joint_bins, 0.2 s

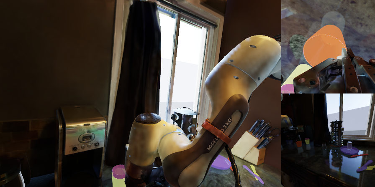R joints 25 16 16 -131 -30 152 36, 431 367 88, 22 -2 -98, -48 87 -13, 3. Camera 52 587 523, 86 -51 -9, -50 -86 8

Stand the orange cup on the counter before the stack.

128 128 128 128 128 128 128 0
